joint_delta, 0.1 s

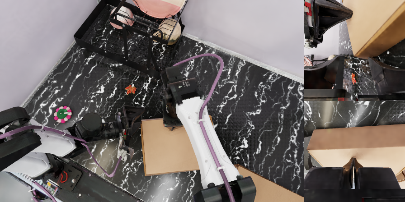R joints 41 135 124 -77 -2 12, 317 -5 74, 1 6 -100, 49 -87 -5, 0. L joints -29 94 9 68 22 74, 294 109 61, 59 -76 -27, -46 -4 -89, 77. Camera 146 -20 750, 31 17 -94, 45 -89 -1

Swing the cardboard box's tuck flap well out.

R505515484473514499500 L522502512494524508501
